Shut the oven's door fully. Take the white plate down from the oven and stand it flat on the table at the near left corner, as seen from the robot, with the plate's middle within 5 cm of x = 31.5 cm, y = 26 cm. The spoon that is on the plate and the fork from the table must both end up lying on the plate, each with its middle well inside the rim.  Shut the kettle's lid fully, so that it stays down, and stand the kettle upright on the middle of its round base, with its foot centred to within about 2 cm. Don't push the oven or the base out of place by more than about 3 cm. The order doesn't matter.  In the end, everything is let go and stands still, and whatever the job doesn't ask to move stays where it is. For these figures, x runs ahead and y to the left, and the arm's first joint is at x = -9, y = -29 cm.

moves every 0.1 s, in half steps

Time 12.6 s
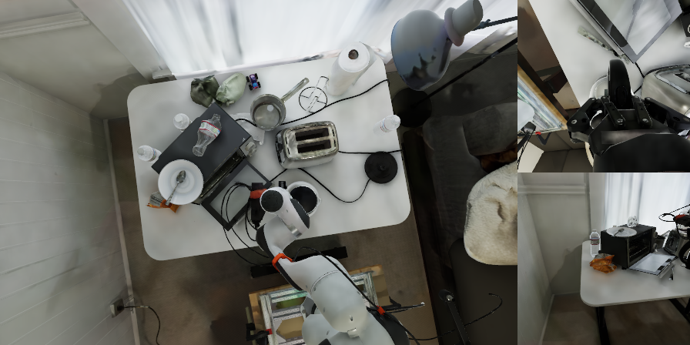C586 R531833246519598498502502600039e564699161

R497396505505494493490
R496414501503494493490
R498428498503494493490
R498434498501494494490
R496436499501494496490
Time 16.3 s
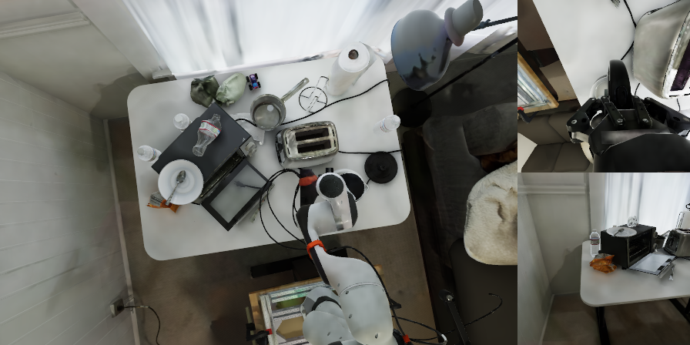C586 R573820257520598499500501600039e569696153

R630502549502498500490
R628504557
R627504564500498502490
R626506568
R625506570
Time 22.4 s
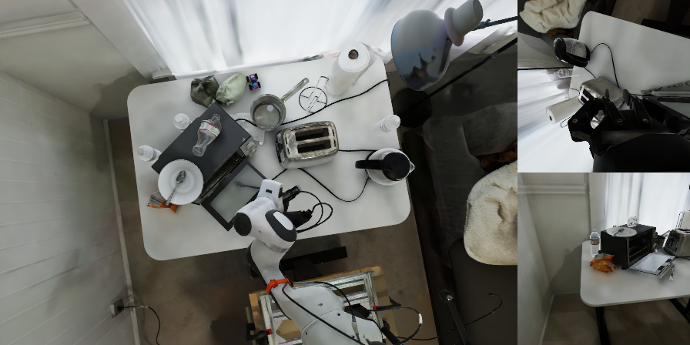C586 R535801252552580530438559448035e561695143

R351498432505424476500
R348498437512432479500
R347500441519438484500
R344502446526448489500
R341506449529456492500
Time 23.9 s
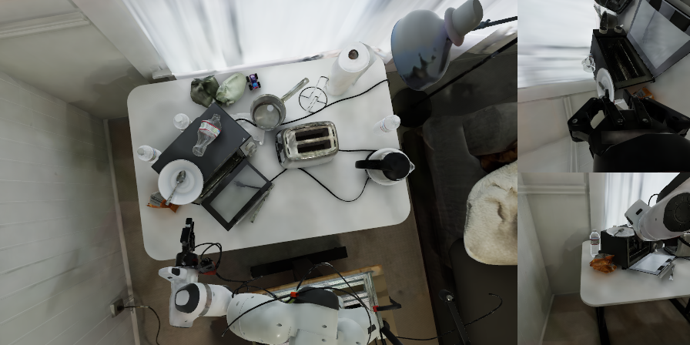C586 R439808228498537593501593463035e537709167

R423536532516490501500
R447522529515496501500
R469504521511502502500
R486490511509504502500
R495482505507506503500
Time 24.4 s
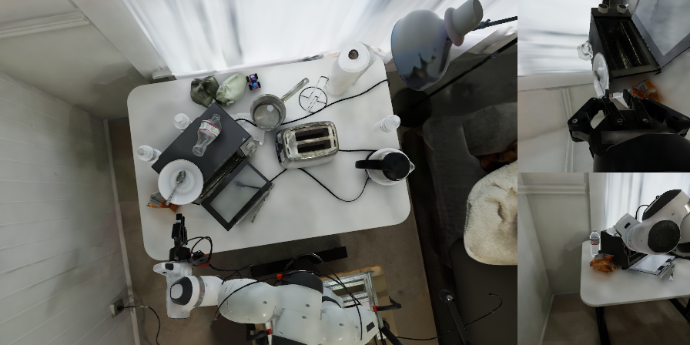C586 R430815231492533594503594467035e530717174

R501478506506506501500
R505480505506506501500
R506480507506506501500
R505486503504506501500
R504490501
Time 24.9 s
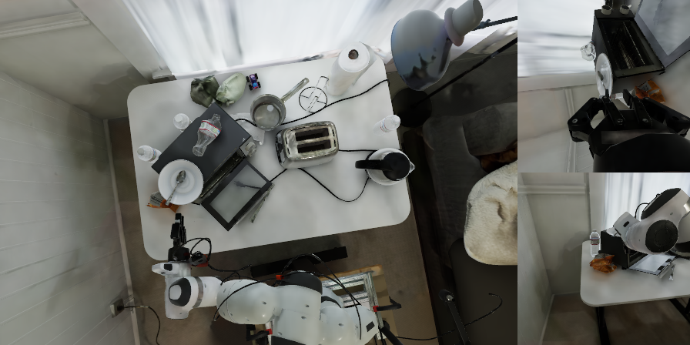C586 R430812232493530595502595470035e529717173

R504496499
R504500499
R504502499
R504504499
R504502499
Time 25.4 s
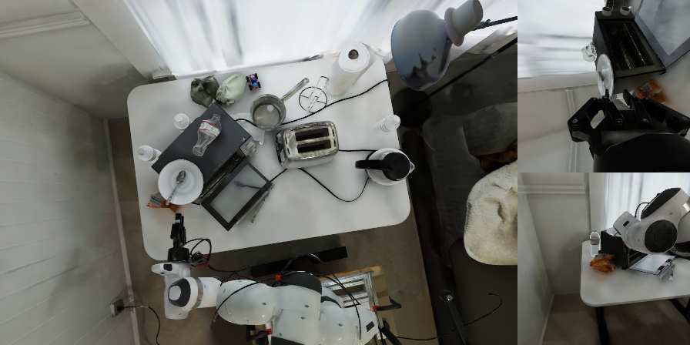C586 R430812232494530595502595470035e529717173

hold
hold
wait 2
R499504515500502500500
R497506527500506500500
R497514547500510500500
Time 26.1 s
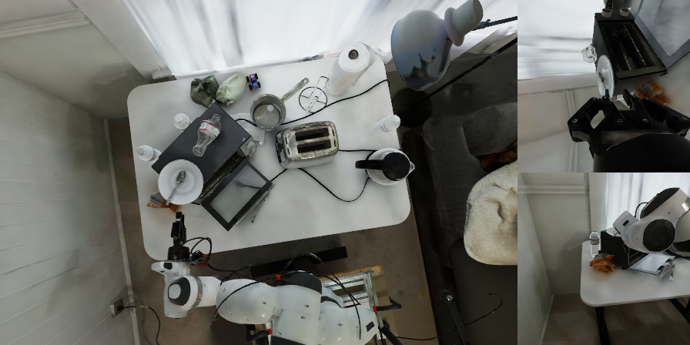C586 R431812234496530595501595470035e529718174

R494520560500512498500
R494524558500510498500
R492524553500506498500
R490520543
R489516535
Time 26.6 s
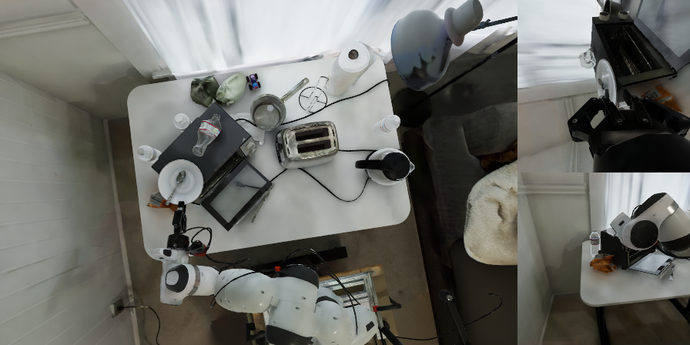C586 R432815243502531595497595469035e527722177

R486508523501496496500
R485506515501494496500
R485502507501494496500
R485502505501494496500
R487502505501492496464
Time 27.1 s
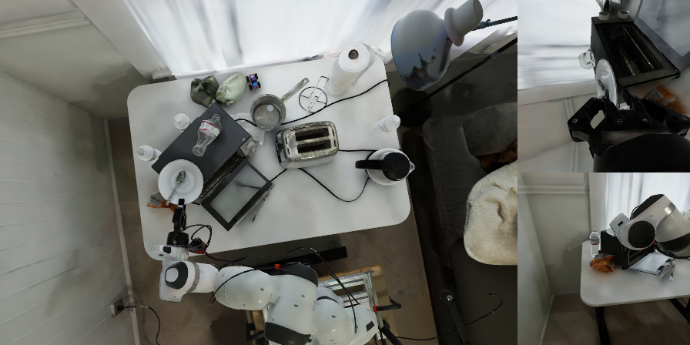C586 R432816245503531595497595469033e526723178

R487502505501494494464
R489502504501494496467
R491504504500496498478
R495502503500496498487
R496502501498498500495
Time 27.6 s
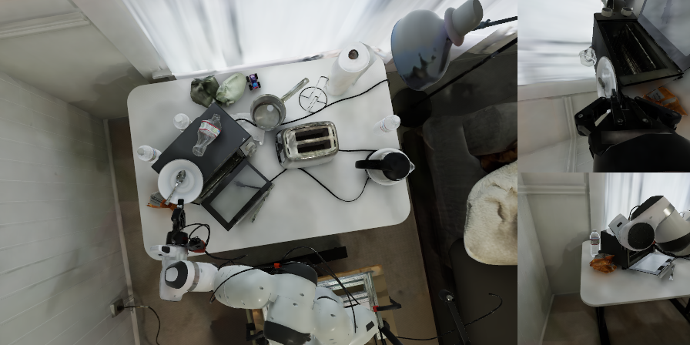C586 R431816246502530596500596470005e526724179

R498502500498498500495
R498502498498500500495
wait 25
R502494502
R502488502
R502476502
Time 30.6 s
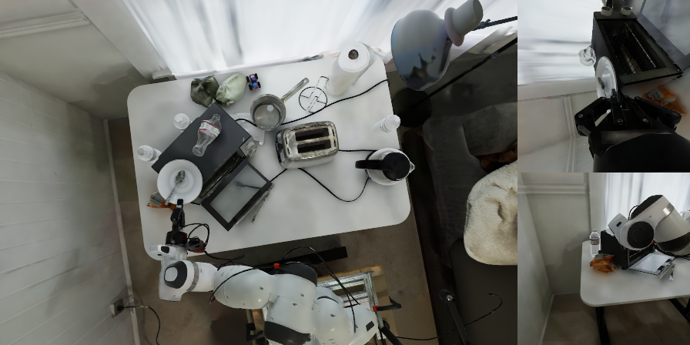C586 R430816245501531595500595469005e526723178

R502464502
R502458502
R501454504
R501456504
R501460506506498501495
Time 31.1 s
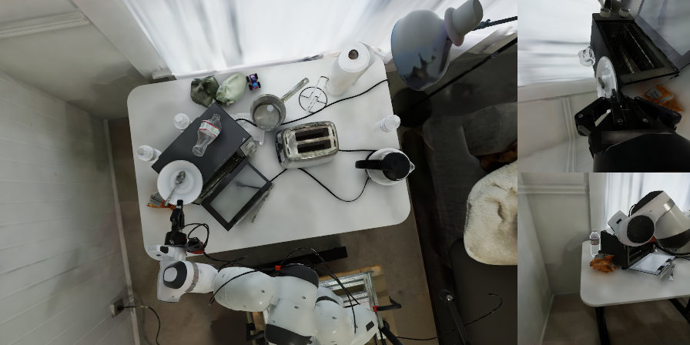C586 R430815245502533594500594467005e527722177

R502460508506498501495
R502462508508498500495
R502462508508498500495
R502462508508498500495
R502462508508498500495
R501468506506498499495
R503478504506496499495
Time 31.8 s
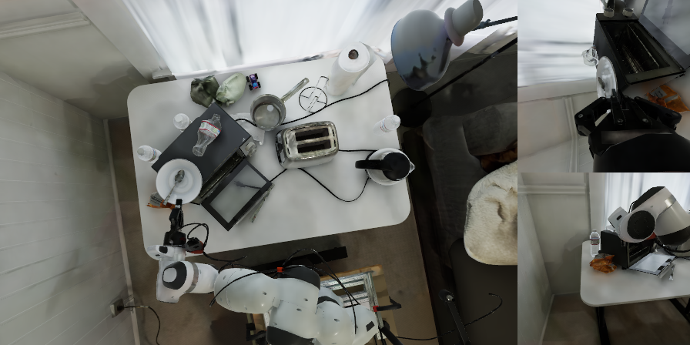C586 R430811246502532595499595468005e528721177

R502488500
hold
hold
hold
hold
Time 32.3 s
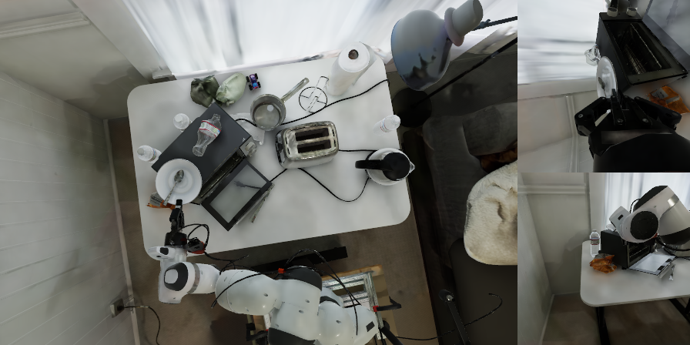C586 R431810245500530595501595470005e529720176

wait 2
R496502489
R493502475
R484502442
R480502414
R476502384
R476504364500504500495
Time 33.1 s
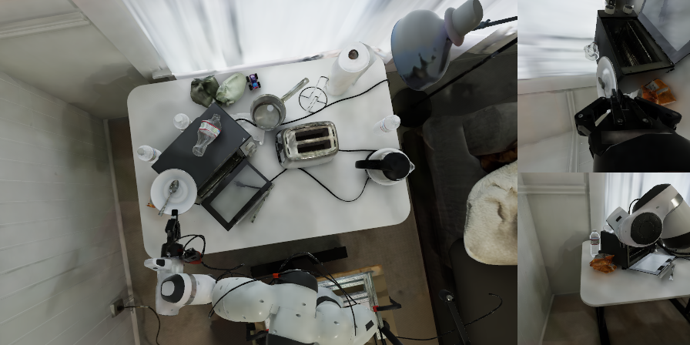C586 R426809233498530595501595470005e526720173

R475504356
R477506356
R477508360498506500495
R476512362
R475528368498506500495
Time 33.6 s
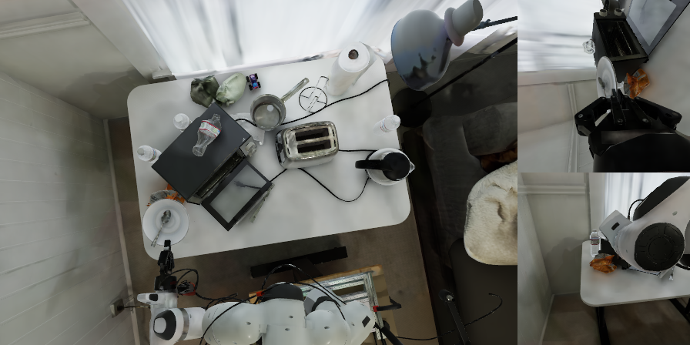C586 R420808206495530595502595470005e520720165

R474544375498506500495
R477580399498508500495
R482610420496510499495
R489646455498510498495
R494668481498512498495
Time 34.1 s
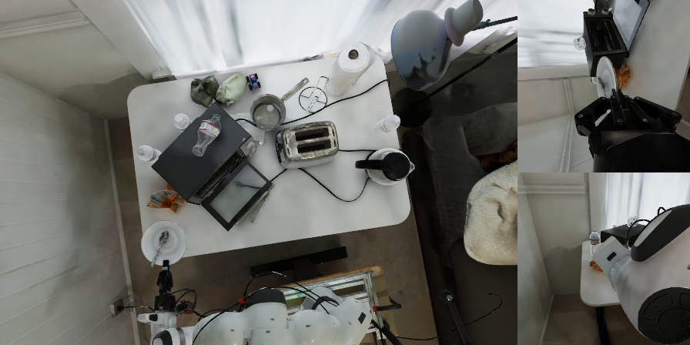C586 R417819188493531595502595469005e511726160

R497678496500510498495
R495680503502508500495
R492666502502508500495
R490654500502506502495
R487626498502506502495
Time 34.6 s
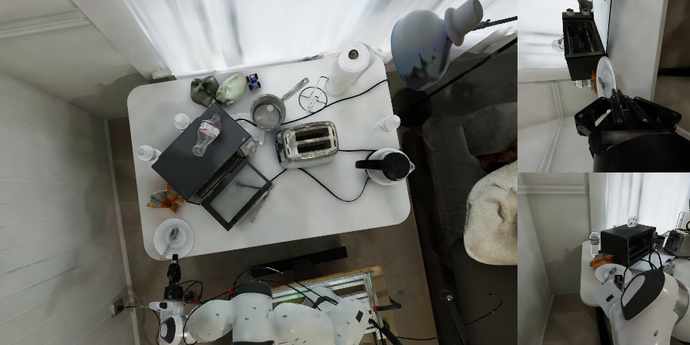C586 R418849188496532595502595468005e500744160

R487604497
R487578497
R487558497
R487546498
R489540498
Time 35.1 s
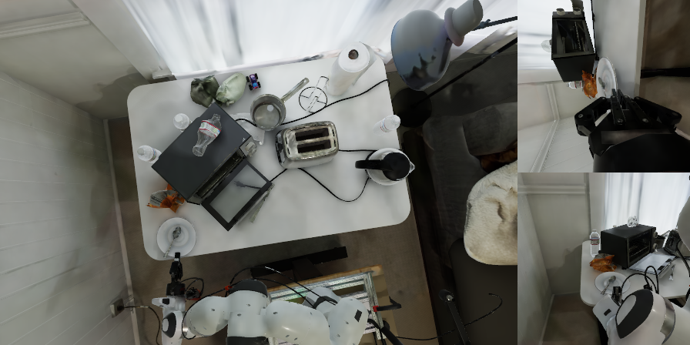C586 R417861188497532595501595468005e496754159

R491534498
R493528497
R495524497
R496520499
R496520499
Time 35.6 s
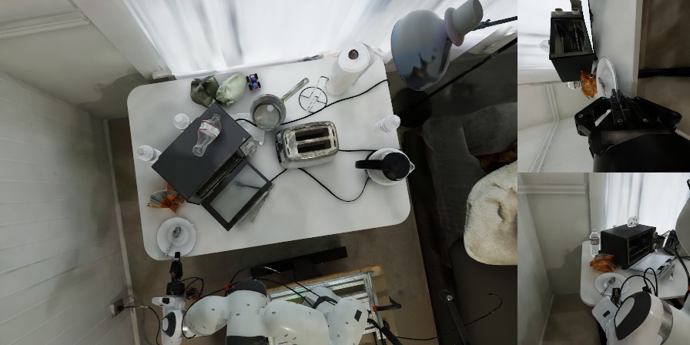C586 R417863188497532595501595468005e496756159

R496520499
R497518496
R497514496
R500508498
hold
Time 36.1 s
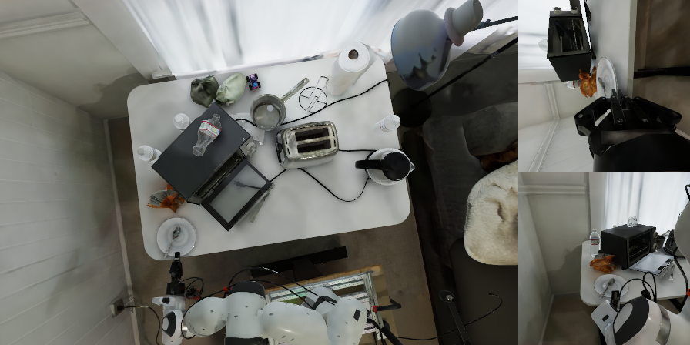C586 R416866187497531595501595469005e495758157

hold
R504498501
R504498499
R504500499
R504500499
R504500499
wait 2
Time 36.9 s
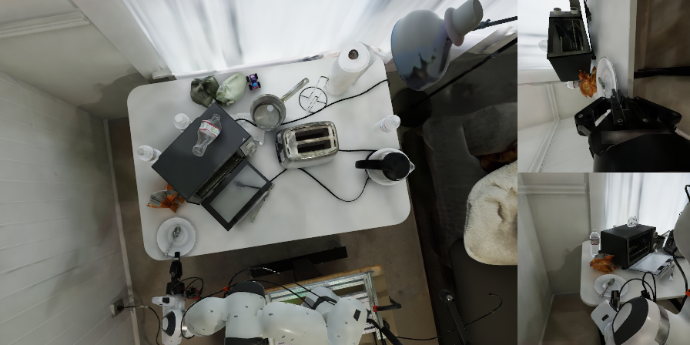C586 R416866188497531595500595469005e495758157

R504498499500500498514
R504498499500500498512
R504498499500500498511
R504506497
R504504479
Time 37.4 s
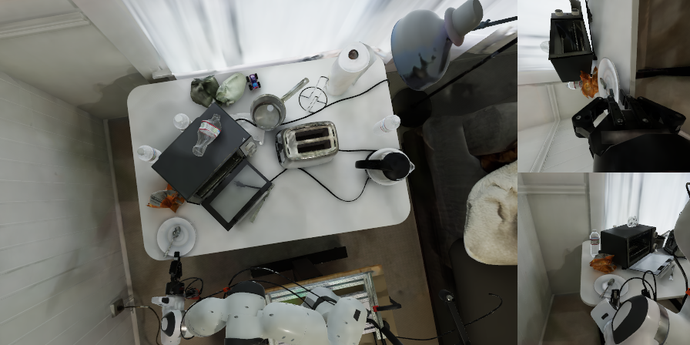C586 R416864188498531595500595469016e495757156

R503500463
R504490432
R505482407
R521476412500498498484
R537468429500496500484
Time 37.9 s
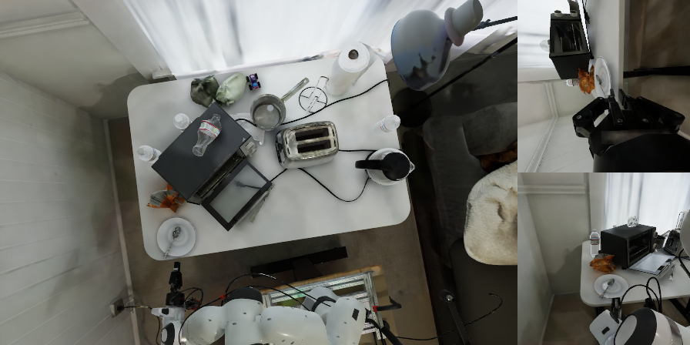C586 R417864175497533594502594467008e494756153

R570464471500492500486
R601460504498488500500
R639456529494484501500
R665454540490478500500
R678454553486474501500
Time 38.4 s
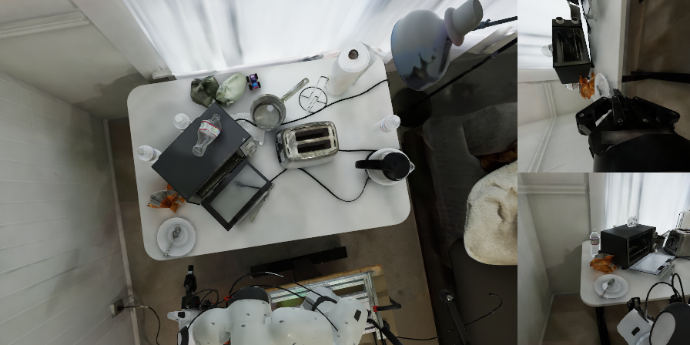C586 R435862175492537593506593464000e501743157

R682452563486470501500
R670460584486466501500
R659468600486466503500
R639478608486468503500
R623484612486470503500
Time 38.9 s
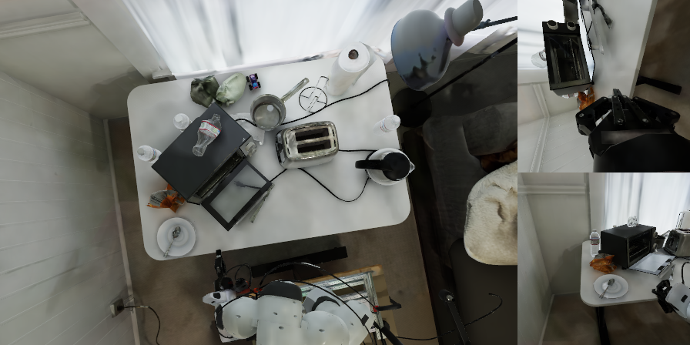C586 R464860193478545586514589457000e519721166

R597486594488474502500
R575486577490478502500
R549486549493482504500
R527486531495484505500
R508486511497488505500
